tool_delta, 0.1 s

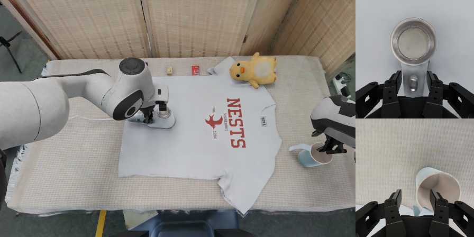R 491 729 219, -1 100 -5, 6 -4 -100, 48. L -138 773 352, 0 100 0, 2 0 -100, 43. Camera 842, -3 92 40, 100 3 0

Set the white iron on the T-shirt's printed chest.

R502502464499502501501 L500500500500500500460
